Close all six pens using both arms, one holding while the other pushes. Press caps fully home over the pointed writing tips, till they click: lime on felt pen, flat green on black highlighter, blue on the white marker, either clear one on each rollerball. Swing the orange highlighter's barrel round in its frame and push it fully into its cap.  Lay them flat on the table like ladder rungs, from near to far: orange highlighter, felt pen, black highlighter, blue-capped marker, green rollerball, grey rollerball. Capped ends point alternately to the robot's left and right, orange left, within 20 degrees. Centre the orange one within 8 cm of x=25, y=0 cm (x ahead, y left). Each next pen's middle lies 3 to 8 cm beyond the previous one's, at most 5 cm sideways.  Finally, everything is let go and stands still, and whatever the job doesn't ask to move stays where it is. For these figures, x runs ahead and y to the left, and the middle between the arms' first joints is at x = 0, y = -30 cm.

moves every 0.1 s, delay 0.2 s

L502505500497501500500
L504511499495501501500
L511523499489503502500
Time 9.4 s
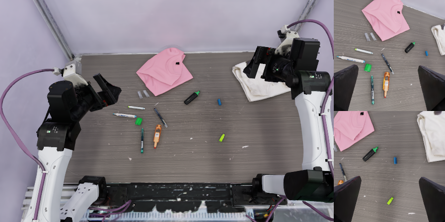C561 R570663379475557578594532507089 L445663362526538589587450496090

L516532498485505503500
L524549500477507506493
L528560500472508509493
L534569500468509512477
L536571500467510515482
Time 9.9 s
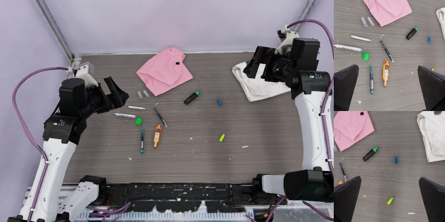C561 R570663379475557578594532507089 L452674361531553579588452497086

L535567501469510518467
L535559502472510518480
L533554503475509519473
L531553503476508520487
L527547503480507519490
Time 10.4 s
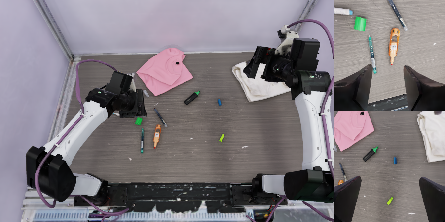C561 R570663379475557578594532507089 L468706360527588539596472498046

L524542503483506518500
L519534503487505515500
L516529504490504513500
L510522503494502510500
L505518503496501507500
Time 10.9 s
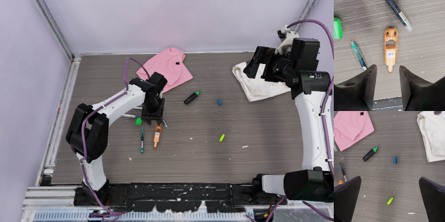C561 R570663379475557578594532507089 L481727361509599512599492490035

L500510501498499505500
L498504502499499503500
L499499503
L499497504
L499496504
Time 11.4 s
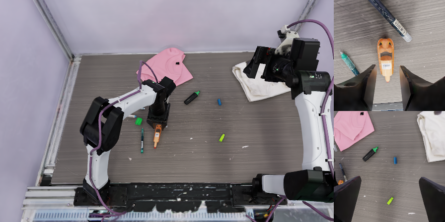C561 R570663379475557578594532507089 L483735360503600506599498487035

L499496504
L499496504
L499497503
L498498501
L498499499
L498499499
hold
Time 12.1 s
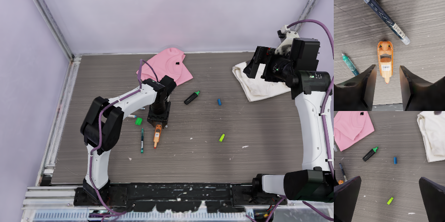C561 R570663379475557578594532507089 L484734361503600508599498487035

hold
hold
hold
hold
L500504501501499499500
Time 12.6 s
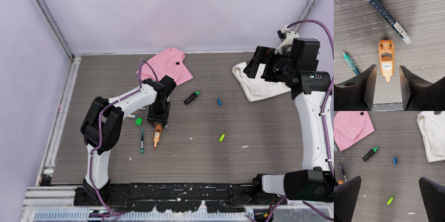C561 R570663379475557578594532507089 L483734361502600507599499488035

L500508503
L500514503
L498519501
L497522500
L496522499
L497519500
L497516500
L497515500
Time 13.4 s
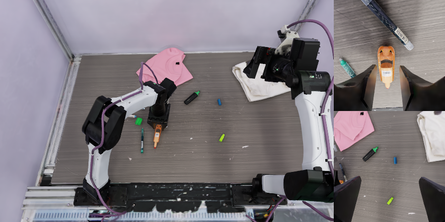C561 R570663379475557578594532507089 L483738361502600507599499488035

L497514500
L497513500
L496513499
L496511498
L496510498
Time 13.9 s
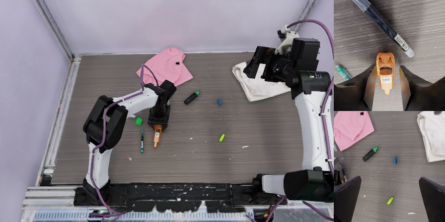C561 R570663379475557578594532507089 L483741361502600507599499488035

L496508499
L496508499
L496508498
L496507498
L496506498
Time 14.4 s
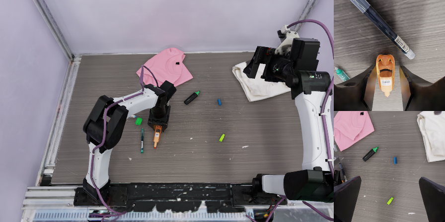C561 R570663379475557578594532507089 L483742361503600508599498488035

L497504500
L497504500
R498501500 L497504500499500501466
R497501499500499499500 L497504500499500501466
R492503498501497498500 L497503500499500501476
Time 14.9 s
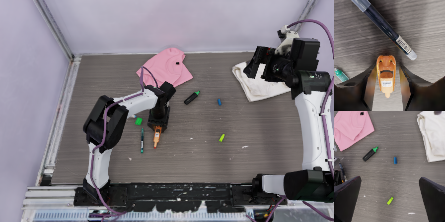C561 R570663379475557578594532507089 L483743361503600507599498488030

R488504496502496497500 L497503500499500501476
R480507494502493497500 L496495497498500502476
R475503492504491495500 L494487495497500502490
R472499492507489495500 L496471498500500500490
R469499491508488494500 L500456502503501497490
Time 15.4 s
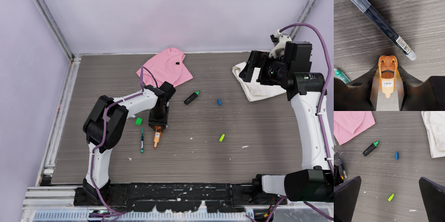C561 R566668377472561575594532509089 L483743361503600507599498488025

R468501491509487494490 L508444510512503491490
R468502492509487494490 L517434518520505484490
R468502493509487494485 L521433522530507477490
R468501493509488495491 L521441521535509473490
R468501493509488495486 L521448519539511470490
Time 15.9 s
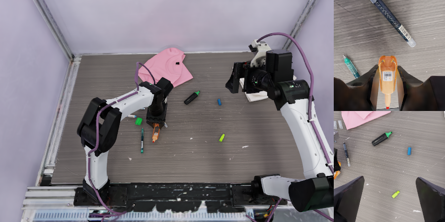C561 R553673372463561570593527526078 L482734362507599513599495488025

R468501493510488495491 L524445523544512467490
R468501493510488496487 L527436526551513464490
R468501494510488496492 L529426527556513462490
R467500494510488496489 L529419526558513462490
R467500494510488496493 L528414525560512463490
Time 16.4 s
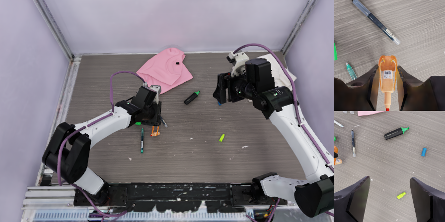C561 R540679367455562565588521542059 L483724363536581547593474475025

R467501494510488497492 L527416522556511465490
R467503495510488497500 L524418517553510467490
R467504495509489497500 L525424516540507465490
R465505496509489497500 L526430516528505463490
R466506497508490498500 L524443514503500455490
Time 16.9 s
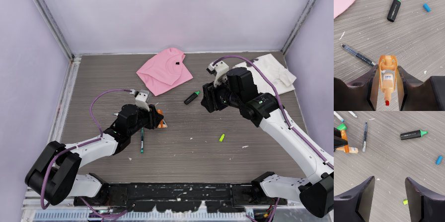C561 R528683362447561559581514557047 L487714367560534573579463452025

R468507497508491498500 L520453509482497447490
R471507500507493499500 L515458505471496442490
R473506503507494499500 L514461504466496440490
R477507507506495500500 L514465504467496444490
R481508509506497500500 L513467504469497447490
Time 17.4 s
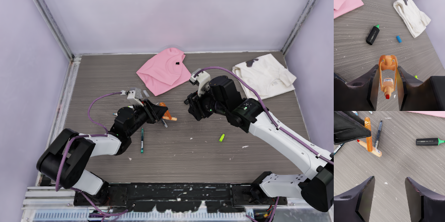C561 R516688357442561554573509568047 L491708372563514577558426467025

R486506509505498500500 L511467504476498455490
R490504508504499500500 L510468504481499462490
R493499507504499501500 L509469503490500472490
R495497506504499501500 L509469502497501480490
R496496505504499501500 L509470502502502487490
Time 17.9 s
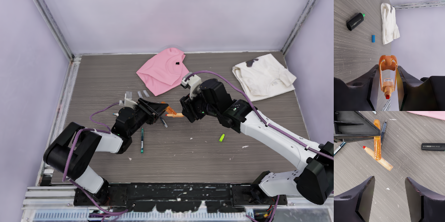C561 R511693359441561553571507570047 L492707373561517577516402508025

R496496504504499501500 L508471501505503491490
R497496504503499501500 L508472501507503493490
R497497504503499501500 L508472501507503494490
R497497503 L508472501508503494490
R498498502 L508474501507503495490
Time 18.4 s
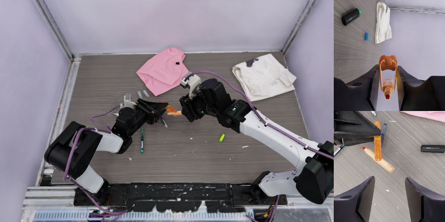C561 R511693359441560554571507570047 L492706374561516578507401515025

L507476501507503496490
L506481501505502497490
L504488499504502498490
L502494498
L501499498
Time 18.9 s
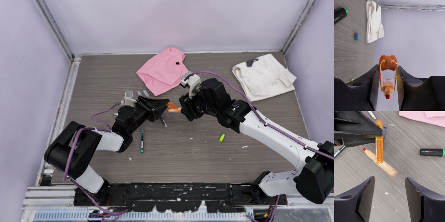C561 R510692360440559555570505571047 L494701375563509577503401510025

L501501499
L500502499
L500502499
L500502499
L500502499
L500502500
L499503500
L499503500
L499503500
L500503500
L500503500
L500503500
L499503500
L499503500
R494503505 L500502500
R489506510501501500500 L500503499
R488512510 L500502500
R490511509503501502500 L499502500
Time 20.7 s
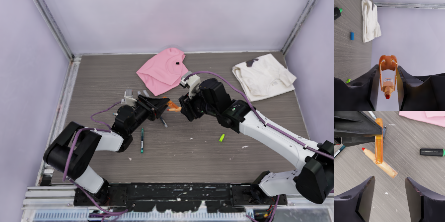C561 R510693360440559554570505571047 L494699374564507577502400508025

R494507506503501503500 L500502500
R497507504503501502500 L500502500
R496502501502501502500 L500502500
R495499498 L499502500
R494497494 L500502500
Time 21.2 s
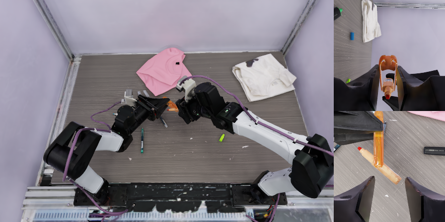C561 R508700361442561553570505571047 L494699374564507577502400508025

R494495492501502502500 L500502499
R496493492501502502500
R497491491501502503500
R499490490501501504487
R500490489500500504487
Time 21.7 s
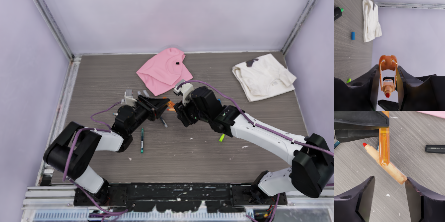C561 R507702359444562555571502571047 L494699374564508577502400508025

R501489491500500505474
R503489494500500505483
R503491495500500504488
R501491497500500504500
R500491498500500504500
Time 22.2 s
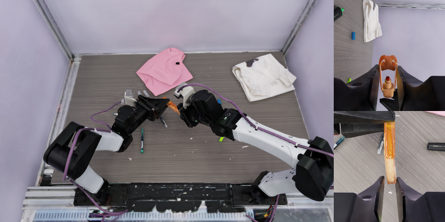C561 R507702356443561555570502571019 L494699374564508576502400509025

R500491499500500504500
R500491499500500504481 L502499499
R499492499500501503481 L504499498500501500490
R499494499500501502489 L507499495500502500490
R498495500500501502489 L510499493500503500490
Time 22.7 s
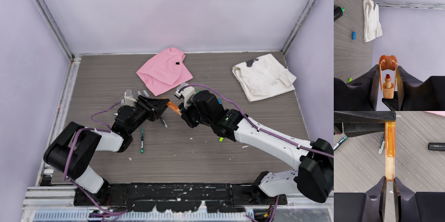C561 R507701355442561555570503571012 L494700374564508576502400509025

R499495501500501502489 L513499490500504500490
R498495502 L514499489500505500490
R497495502 L512500490500504500490
R497496501 L509500492500504500490
R496496501 L506500494
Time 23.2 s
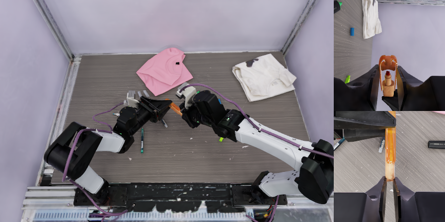C561 R508701355443561555571504570011 L497700372566508575502400509025

R497496501 L505500496
R497496502 L505500496
R498496502 L504500496
R497496502 L504499496
R497496502 L504500496
R497496502 L504500497
R497496502 L503500497
R497496502 L502500498
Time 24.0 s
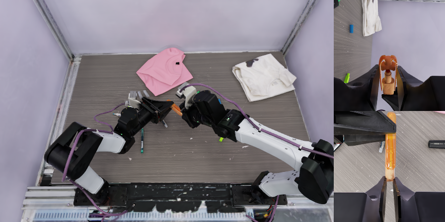C561 R508701355443561555571504570011 L498700371567508574502400509025

R497496501
R498497502
R498497502
R499498502
R498498501
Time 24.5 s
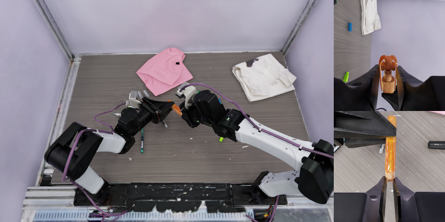C561 R508700355442561555571504570011 L499699370568507573502400508025

R499499501
L500502501
L499502501
L499502501
L500502501
L500502501
L500502501
L500502501
L500502501
L500502501
L500502501
R500499501501500500514 L495502504500498501490
R500499501501500500508 L491502508500497501490
R500499501501500500507 L486502512500495501490
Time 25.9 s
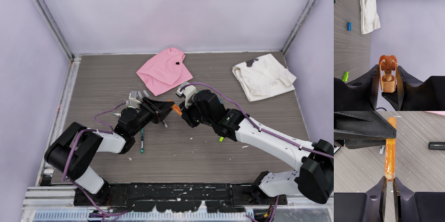C561 R508700355442560555571505570011 L499699370568507573501400508025

R505506498499501497500 L483497515501493500490
R510516494496501494500 L480492517503492499490
R511518493495501493500 L480490518504492498490
R511518493495501493500 L485487514506493498490
R510517493495501494500 L488485512506495497490
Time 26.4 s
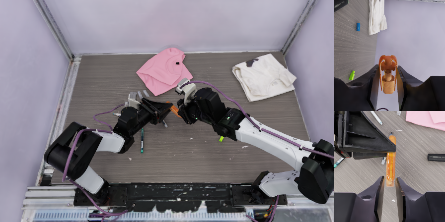C561 R505695357437553557570505572019 L497703371567513573505401514025

R509515494496501495480 L492485509506496497490
R506511495497501496480 L493485508506496497490
R505508497498501497489 L498485505506498497490
R502503499 L502485501506499497490
L505485498506500497490
